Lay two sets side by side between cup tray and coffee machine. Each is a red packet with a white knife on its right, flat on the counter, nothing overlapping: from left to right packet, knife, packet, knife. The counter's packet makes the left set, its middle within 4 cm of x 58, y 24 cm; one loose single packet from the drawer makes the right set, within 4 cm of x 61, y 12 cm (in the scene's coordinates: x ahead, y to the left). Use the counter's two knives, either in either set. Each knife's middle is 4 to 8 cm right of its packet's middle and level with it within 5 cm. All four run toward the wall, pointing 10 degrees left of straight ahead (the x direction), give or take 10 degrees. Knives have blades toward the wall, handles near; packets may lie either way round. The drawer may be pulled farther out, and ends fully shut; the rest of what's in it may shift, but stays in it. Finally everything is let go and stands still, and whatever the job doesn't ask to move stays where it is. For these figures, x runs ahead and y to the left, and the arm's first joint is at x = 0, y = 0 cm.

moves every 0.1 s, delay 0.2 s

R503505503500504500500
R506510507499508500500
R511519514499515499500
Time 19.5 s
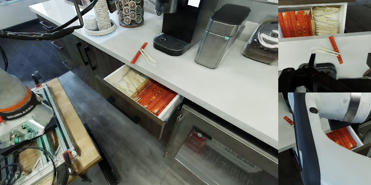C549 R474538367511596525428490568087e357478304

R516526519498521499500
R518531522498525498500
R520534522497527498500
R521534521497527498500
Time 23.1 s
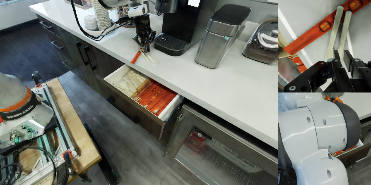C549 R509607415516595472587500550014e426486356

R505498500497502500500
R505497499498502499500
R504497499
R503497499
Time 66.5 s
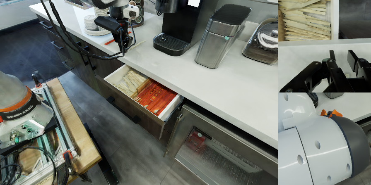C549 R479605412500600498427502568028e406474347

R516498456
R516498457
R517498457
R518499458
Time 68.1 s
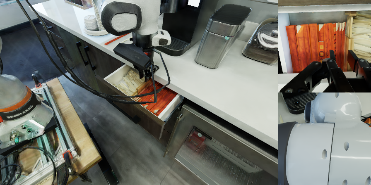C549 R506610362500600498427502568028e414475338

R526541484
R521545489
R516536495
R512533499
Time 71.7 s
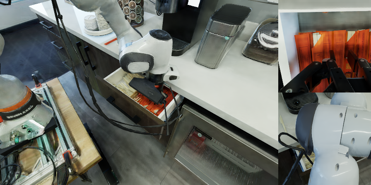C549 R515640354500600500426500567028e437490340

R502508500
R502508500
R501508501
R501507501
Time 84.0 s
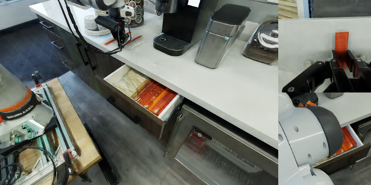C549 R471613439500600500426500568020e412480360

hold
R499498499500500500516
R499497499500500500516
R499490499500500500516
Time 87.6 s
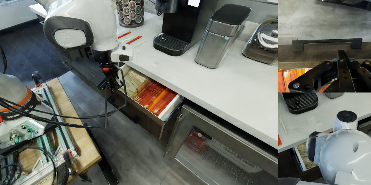C549 R471613342497600498426499568000e388469325

R502543480502498497500
R503549488501498497500
R504551494501498498500
R505553497
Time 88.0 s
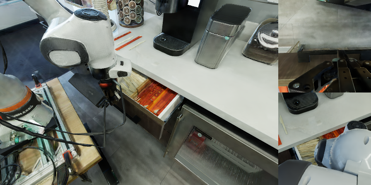C549 R470622336498600499426499567000e395470327

R506553497
R509551496500498496500
R511550495500498496500
R514545496501499495500
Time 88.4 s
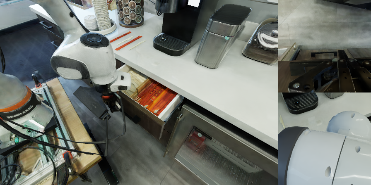C549 R468636337498600502426497567000e411474334

R516540495502499494500
R520528498502499494500
R522518501502499494500
R525509506502500494500
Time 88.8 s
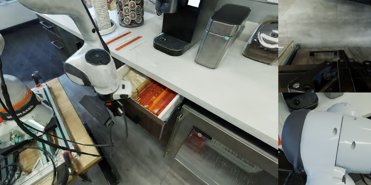C549 R471648340500600506425497566000e426481337

R526504510502500493500
R530501516502500493500
R537500523502500492500
R542500529503500491500
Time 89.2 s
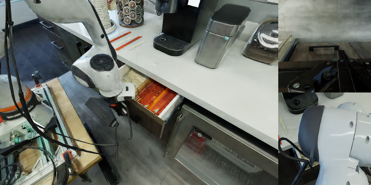C549 R474650344503600509425496566000e431485334

R546500533504500491500
R547500534504501491500
R547500534504501491500
R546499533504502491500
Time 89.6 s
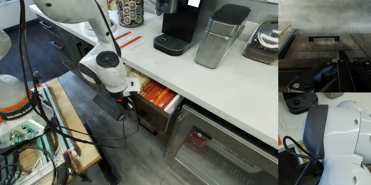C549 R483650354507599514424497565000e434487334

R546499533504502491500
R546499533505503492500
R545499531504503492500
R537499522503503493500
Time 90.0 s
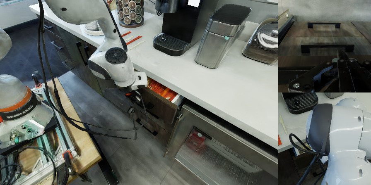C549 R493650365512597519423497564000e438491334

R534499519502503493500
R531499515502503493500
R529499513501503493500
R527499511501503494500
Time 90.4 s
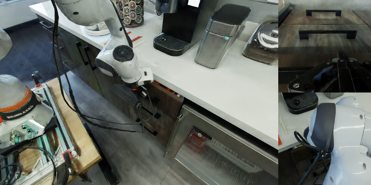C549 R500650373515596523423497564000e442494334

R523499506501503495500
R521499504500503495500
R520499503500502495500
R519499502500502495500
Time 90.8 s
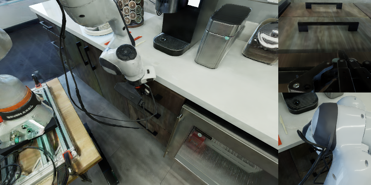C549 R503650377517595525424496564000e444496334

R519499502500502495500
R519499502500502495500
R520499503499502495500
R518499500499502495500
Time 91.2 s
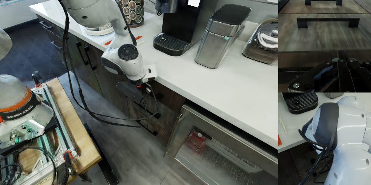C549 R505650379518595527424496564000e445497334

R516499499499502495500
R514499497498502495500
R513499496498502495500
R513498495498502496500
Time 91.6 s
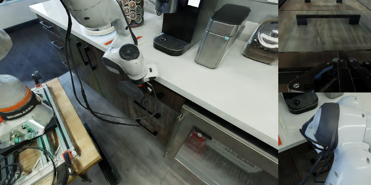C549 R507650381519594527424496565000e445498334

R512498495498502496500
R511498495499502497500
R509499497499501497500
R507498498
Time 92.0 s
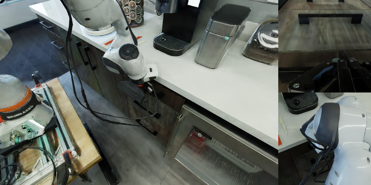C549 R508650380521594526424499566000e446498334

R505498500
R504498501
R504498501
R504498501
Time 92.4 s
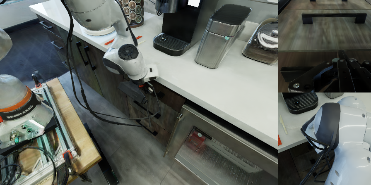C549 R509650379522594525425500566000e446499334

R504498501
R504498501
R504498501
R503498501
R503498502
R503498502
R503498502
R497496495500500500519
R491495488500500500519
R482492480500499500516
R471490474500499500507
R462485470
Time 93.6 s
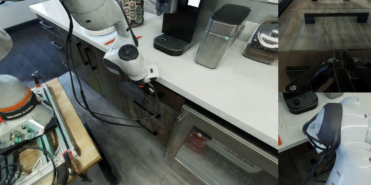C549 R510649377524594526426500567019e446498331

R454482465498497503500
R449472463497497504540
R447462463497497504540
R448463469497496504540
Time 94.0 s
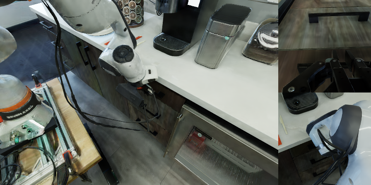C549 R508642370527592528427501569026e440493321

R450469472496496505540
R454484477495496506540
R459496482495497506538
R463503487496498506529
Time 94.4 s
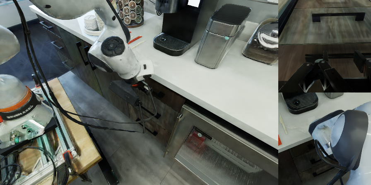C549 R504631366528592528426502567063e432486319

R466506489497499506520
R467508490498500506511
R469508489498500506500
R473506490498500505500
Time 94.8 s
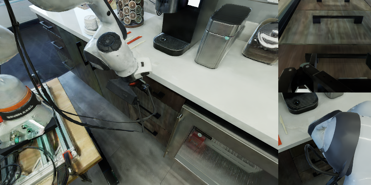C549 R502631365527592527425502566087e428483320

R481503493498500504500
R489500496
R496499499
hold
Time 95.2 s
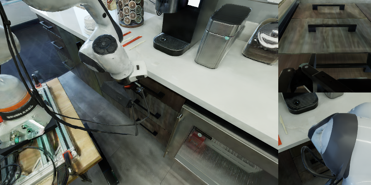C549 R495632362522594526425500566087e426482321

R502500502
R502501502
R502502502
R502502501
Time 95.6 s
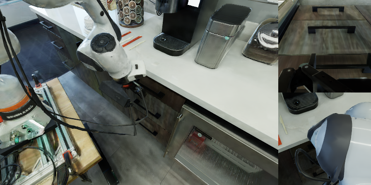C549 R494632362522594525425500566087e425481322

R503502501
R503501501
R503501501
R503500502
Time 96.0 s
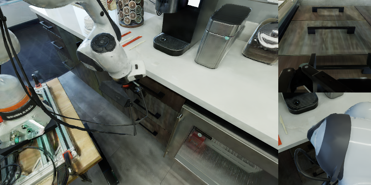C549 R494632362522594525424500566087e425481322

R503500502
R503501502
R502501501
R501502501
hold
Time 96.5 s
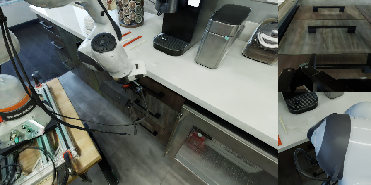C549 R495632362523594525425500566087e425481322

hold
hold
hold
hold
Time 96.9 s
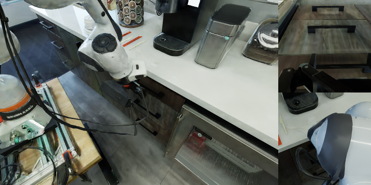C549 R495632363522594526425500566087e426481322

hold
hold
hold
hold
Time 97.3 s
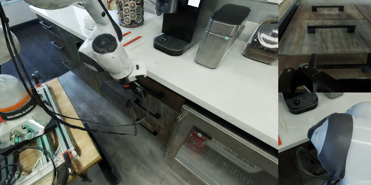C549 R495632363522594526425500566087e426481322

hold
hold
hold
hold
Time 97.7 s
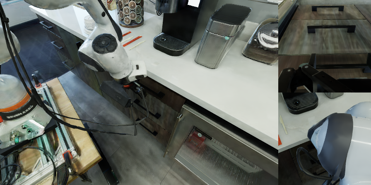C549 R495632363522594526425500566087e426481322

hold
hold
hold
hold
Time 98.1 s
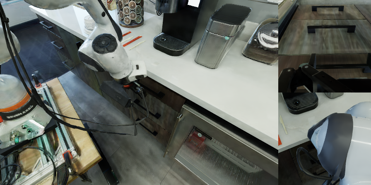C549 R495632363522594526425500566087e426481322

done
